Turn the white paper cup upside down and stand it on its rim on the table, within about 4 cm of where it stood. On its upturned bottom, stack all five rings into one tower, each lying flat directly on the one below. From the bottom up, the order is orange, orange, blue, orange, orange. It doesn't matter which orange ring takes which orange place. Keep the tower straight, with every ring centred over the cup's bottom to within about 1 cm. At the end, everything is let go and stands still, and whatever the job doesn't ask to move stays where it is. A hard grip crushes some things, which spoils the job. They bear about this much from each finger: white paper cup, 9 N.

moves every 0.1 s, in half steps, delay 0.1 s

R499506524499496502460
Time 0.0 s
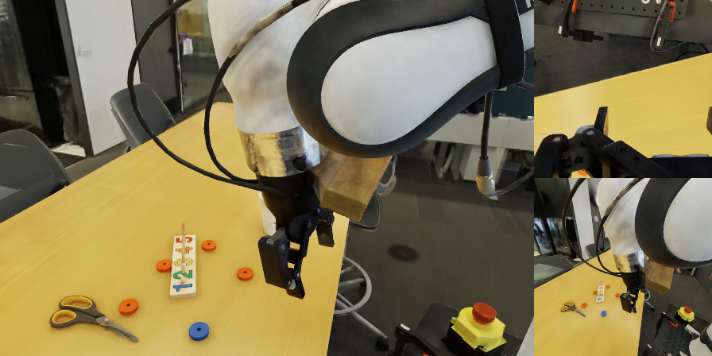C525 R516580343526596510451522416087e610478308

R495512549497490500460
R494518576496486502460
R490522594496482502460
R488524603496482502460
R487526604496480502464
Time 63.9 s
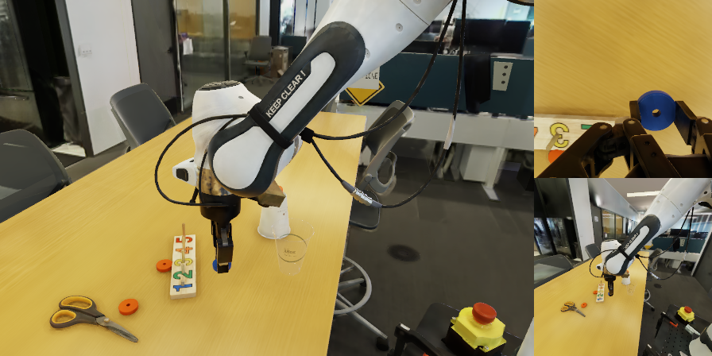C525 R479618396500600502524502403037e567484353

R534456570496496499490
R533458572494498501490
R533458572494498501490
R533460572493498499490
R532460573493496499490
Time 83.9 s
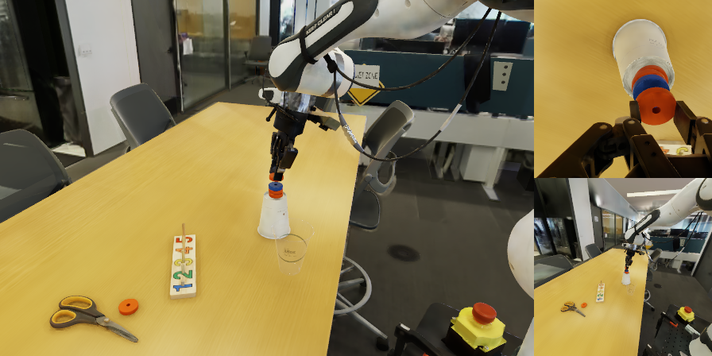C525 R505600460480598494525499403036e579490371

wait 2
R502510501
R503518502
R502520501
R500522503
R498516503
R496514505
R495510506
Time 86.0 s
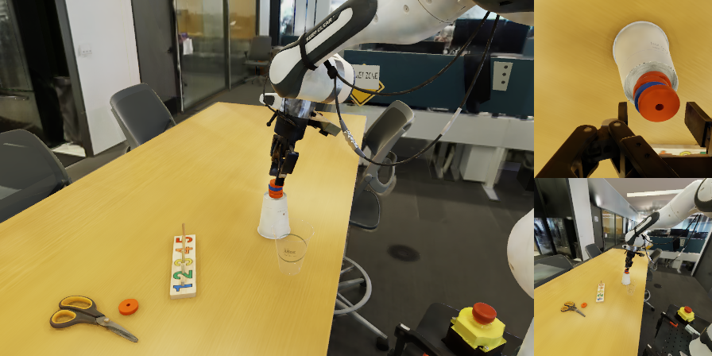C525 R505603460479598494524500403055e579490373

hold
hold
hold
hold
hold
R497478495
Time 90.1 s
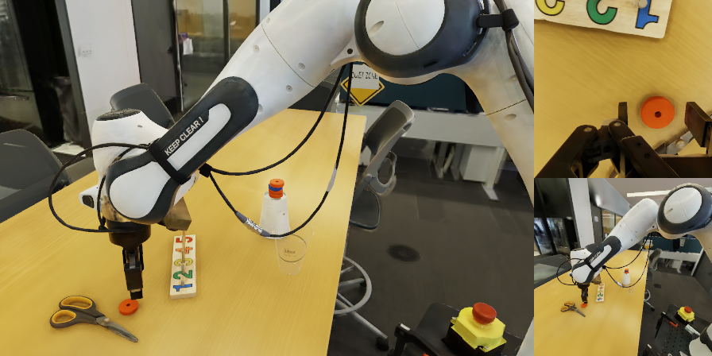C525 R436631389498600499534500406055e540508363

R487506487
R489504489
R490504490
R491504488
R495502493
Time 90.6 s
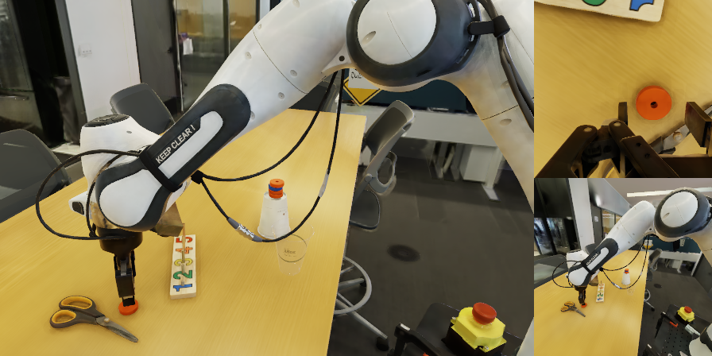C525 R433632386498600500534501406055e538510362

R498500496
hold
hold
R503498500
hold
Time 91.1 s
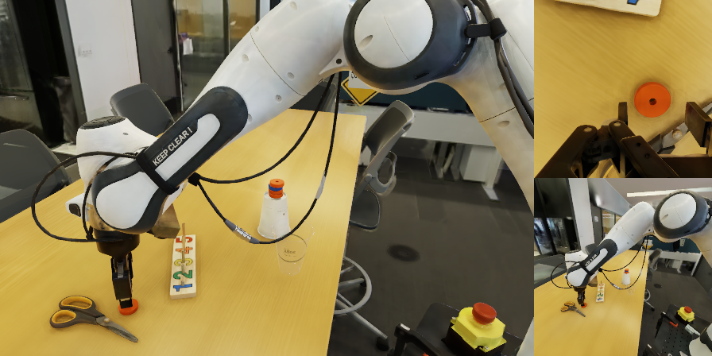C525 R433632385499600500534500406055e537511362

hold
hold
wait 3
R501512498
R501524498500500497500
R500532497
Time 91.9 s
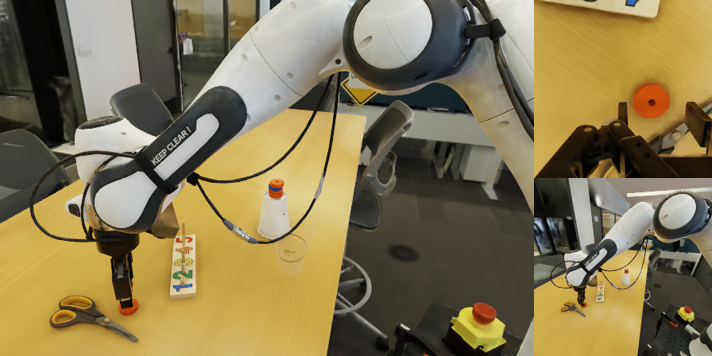C525 R433633385500600500534500406055e536511362

R498536499
R497530500
R496522502
R493512502
R492504504
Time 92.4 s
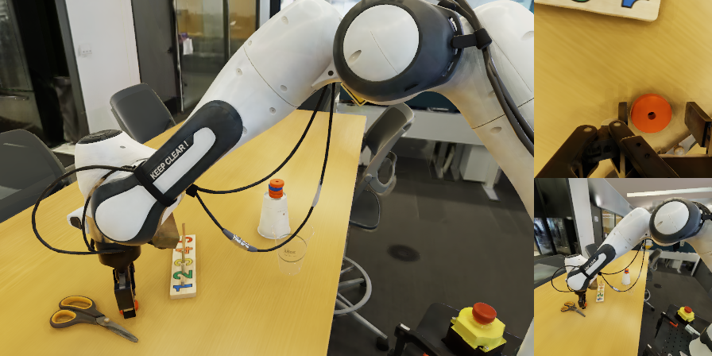C525 R434638385502600499534499406055e535514362

R493500502
R493500502
R496500502
R496500502
R496500502
R496500502
R497500500500500503460
R497500500500500503460
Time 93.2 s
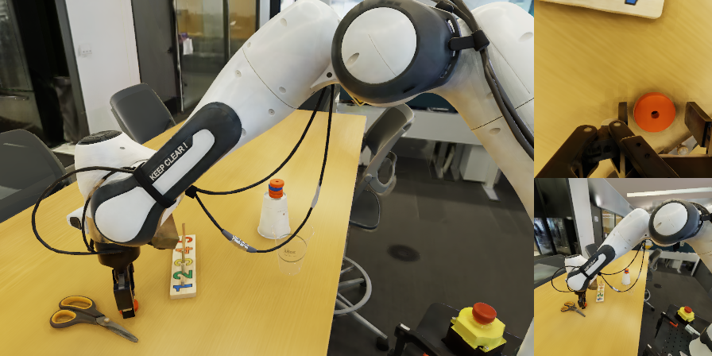C525 R433639385501600500534499406054e534515363

R500502500500500503460
R501502498500500500460
R504502498500500500463
R505502497500500500463
R505502497500500500463
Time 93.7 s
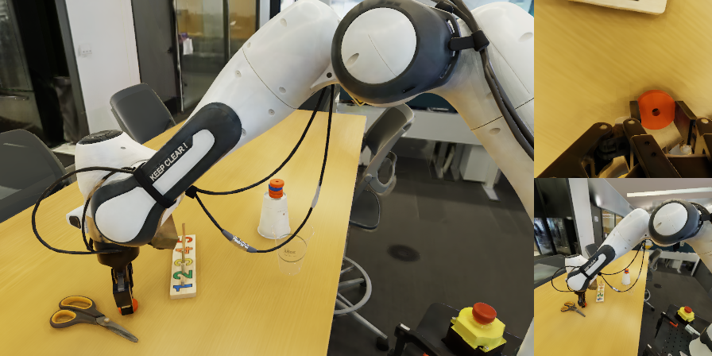C525 R432639385500600500534500406036e535514362

R505502497
R505502497
R505502497
R505502497
R505474497
R505446497
R520424513
R537408527
R560410540
R577420548495498496490
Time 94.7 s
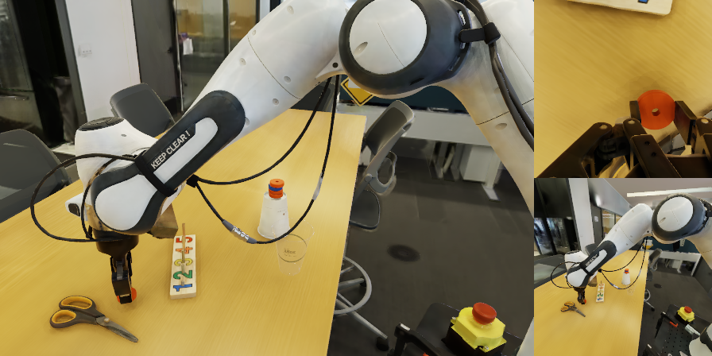C525 R432632389498600502533503406036e537511362

R586432549494498495490
R588440546491496495490
R585444544491496495490
R583446540492496497490
R582446539492496497490
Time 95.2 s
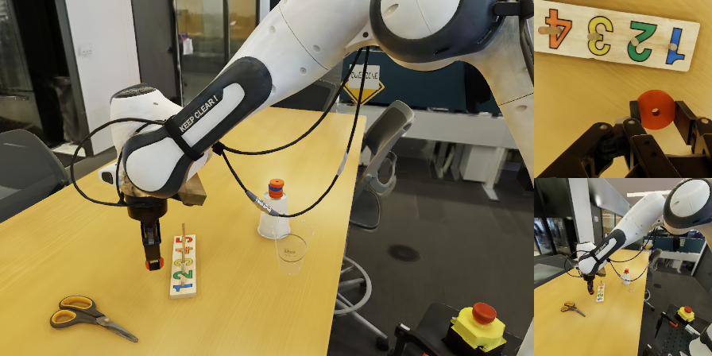C525 R445622403499600503532503405036e546503364

R580448537492496497490
R580448537491496498490
R580448540491496498490
R580450540491496498490
R580450540491496498490
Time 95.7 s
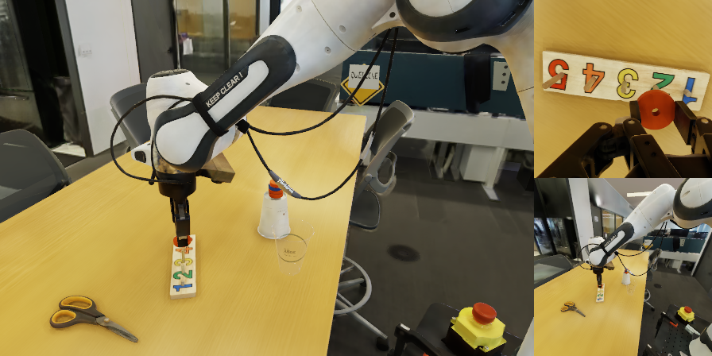C525 R456617414500600503532503405036e553498365

R579452539491496498490
R578452540491496498490
R576452539493496499490
R575452541493496499490
R575452541493496499490
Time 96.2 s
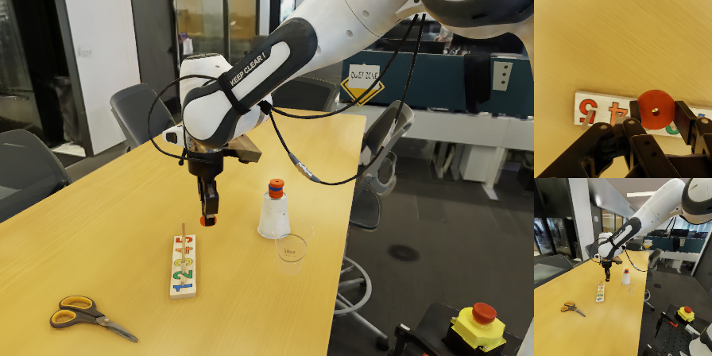C525 R468611426500600503532503405036e560494366

R575454541493496499490
R576454542493496499490
R576456542493496499490
R575456541493496499490
R574456542493496499490
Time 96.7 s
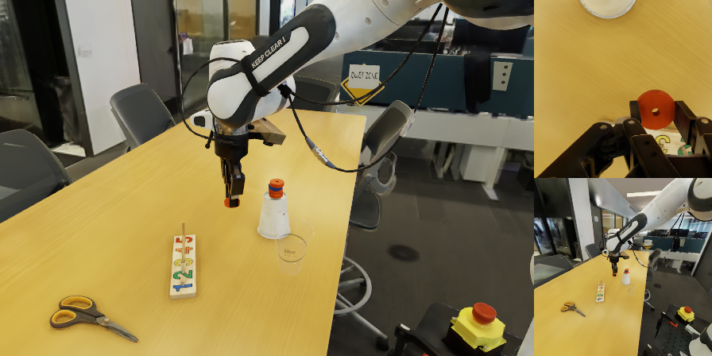C525 R481606438500600503532503405036e565491367

R571456543493496499490
R568454543492496501490
R567454545492496501490
R562454544492496501490
R543462529492496501490
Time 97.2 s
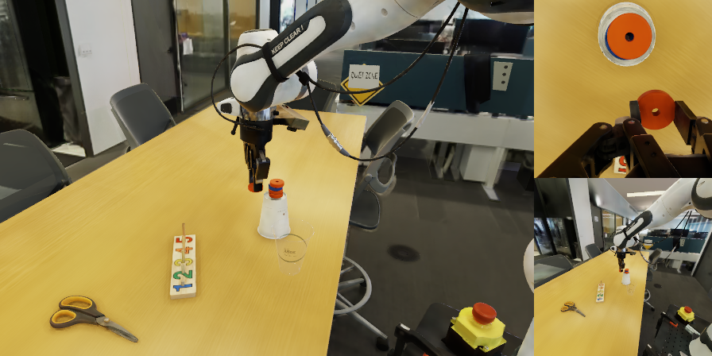C525 R494601450501600503532503405036e570490367

R536466523492496504490
R528470517492494504490
R528472517492494504490
R526472515492496501490
R518474506492496501490
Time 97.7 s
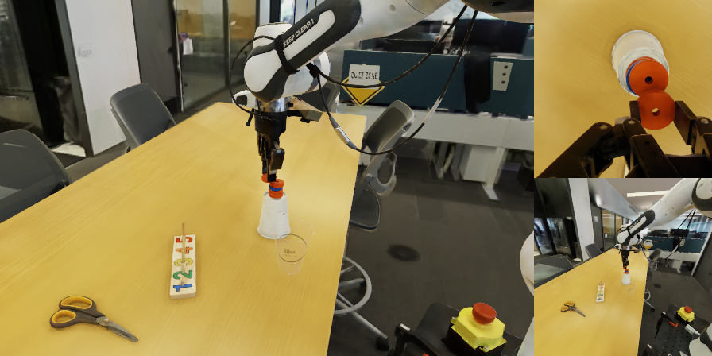C525 R502599457501600503532503405036e572490368

R512480504492496504490
R509488502492496504490
R509492502492496504490
R509496502492496504490
R508498503492496504490
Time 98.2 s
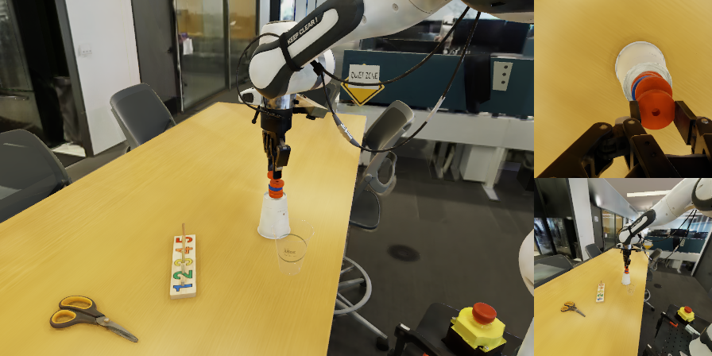C525 R505598459502600503532502405036e573490369

R508500503492496504490
R503500502492496504490
R498498499492496504490
R494494498492496504490
R494492498493496505490
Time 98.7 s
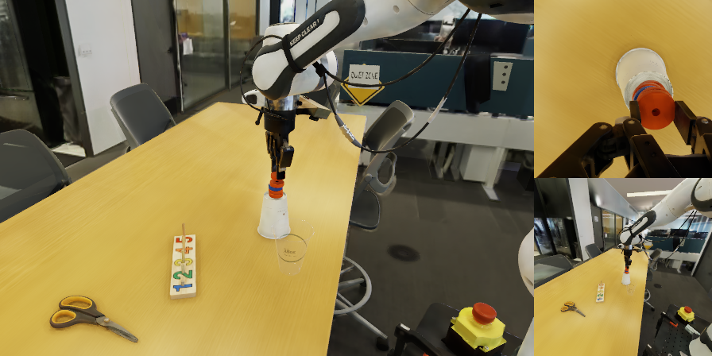C525 R507599460502600503532502405036e573490369

R494492498493496505490
R494492498493496505490
R494492498495496503490
R497494498496498502490
R495496496
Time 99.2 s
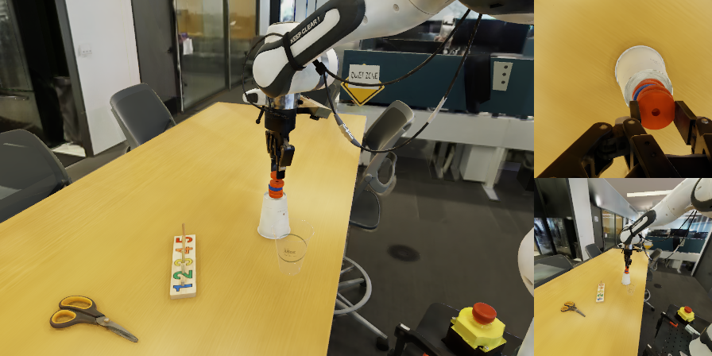C525 R506599460501600501534501406036e574490370

R495500496
hold
hold
hold
hold
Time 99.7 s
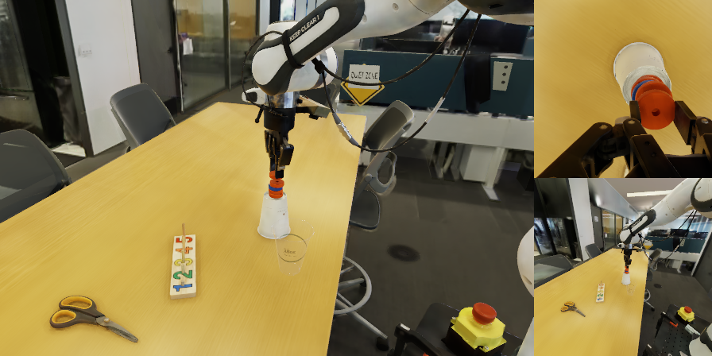C525 R506598460500600500534500406036e574490370

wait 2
R500506500
R500514500
R500518500
R499520502
R499514502
R498508503
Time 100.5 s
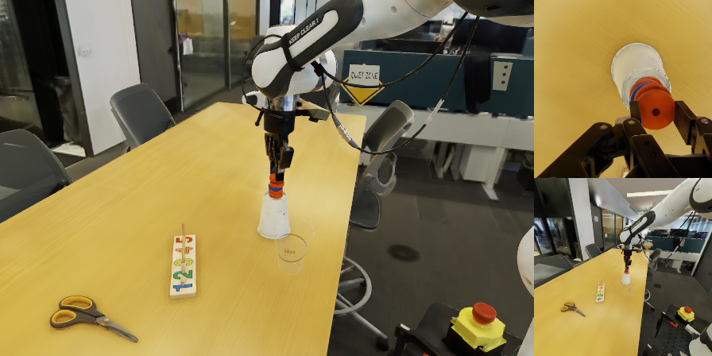C525 R506600459501600499534499406036e573491371

R496504505
R496502505
R496502505
R498502506
R499502504
hold
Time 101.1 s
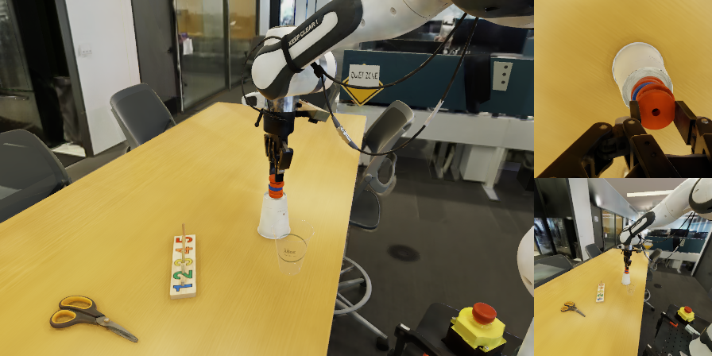C525 R505601460500600499534500406036e573491371

R503504500500500500540
R503504500500500500540
R504502498500500500540
R504502498501500498540
R504500498501500498534
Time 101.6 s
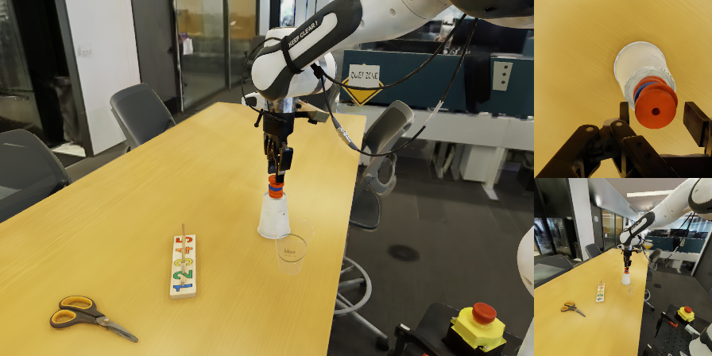C525 R505601460500600500534500406062e573491371

R504500498501500498525
R503498500501500498516
R503498500501500498507
R503496500
hold
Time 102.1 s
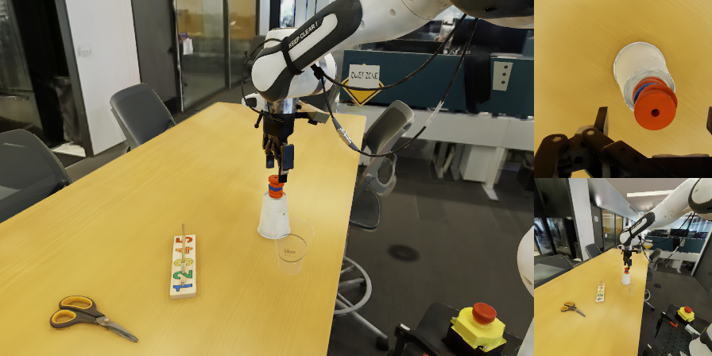C525 R505602460500600500534500406087e573491371

hold
hold
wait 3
R500470497
R500442497
R488410493
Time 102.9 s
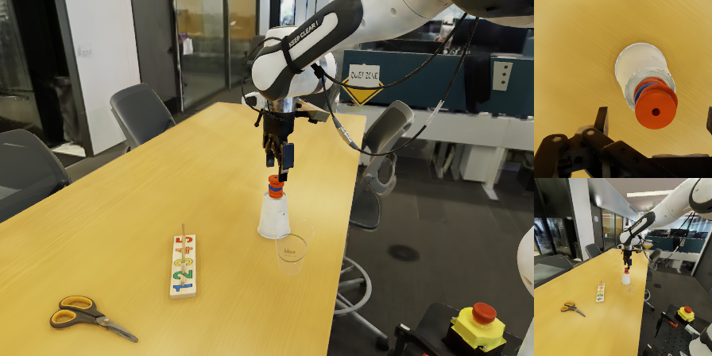C525 R505600460500600501534501406087e573491370

R475386486
R465390480
R459406478494500501500
R468444483492500501500
R480476490492500501500
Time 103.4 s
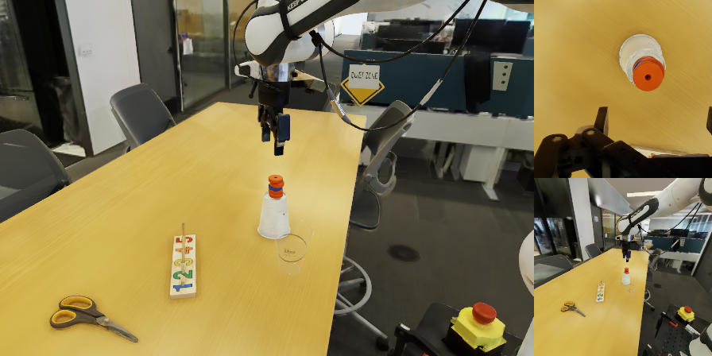C525 R502582459501600504534503406087e574487365

R488496496490502503500
R492504497490502503500
R492504497490502503500
R491504498490500503500
R490502500493500502500
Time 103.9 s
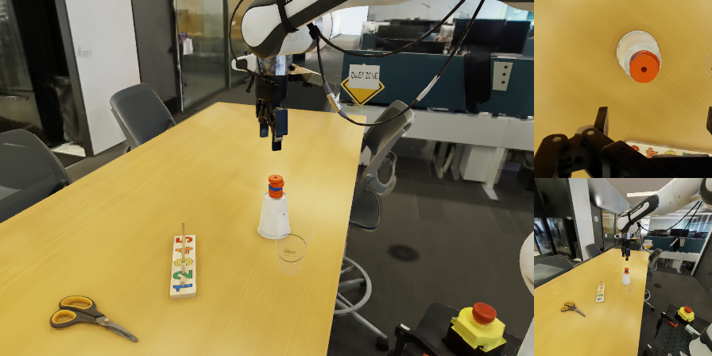C525 R501580458501600503534502406087e574487364

R492502504495500503500
R492502504
R496502502
hold
hold
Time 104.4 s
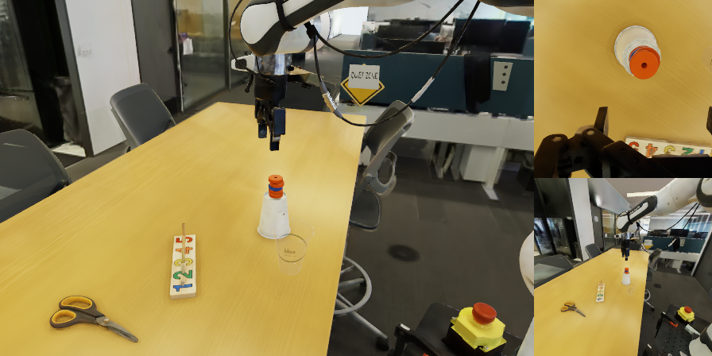C525 R500580458500600500533500406087e573488366

hold
hold
hold
hold
hold
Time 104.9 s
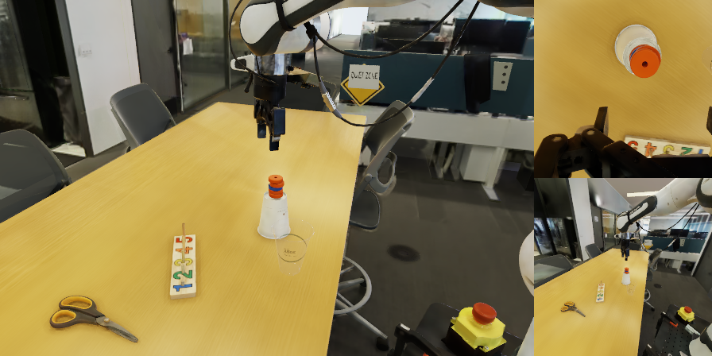C525 R499580458500600500534500406087e573488366

hold
hold
hold
hold
hold
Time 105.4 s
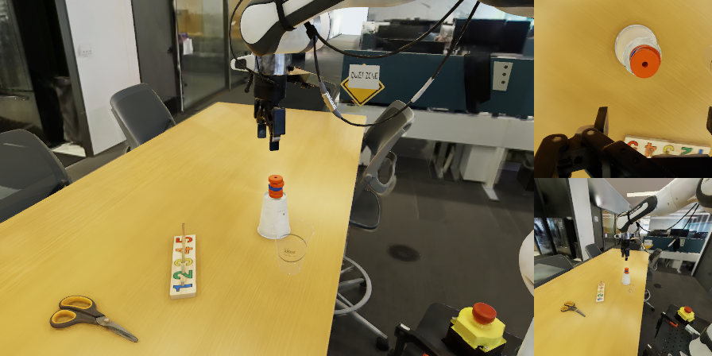C525 R499580458500600500534500406087e573488366

hold
hold
hold
hold
hold
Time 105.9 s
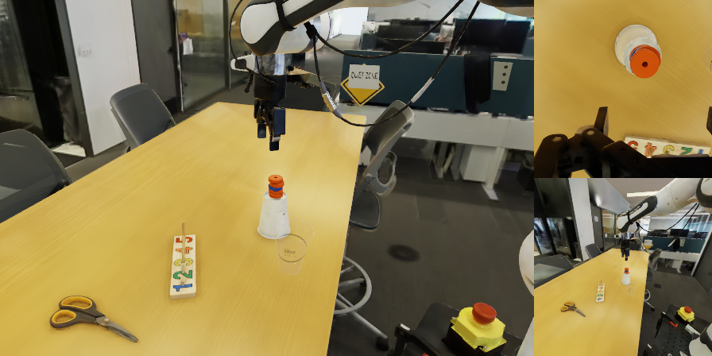C525 R499580458500600500534500406087e573488366

done
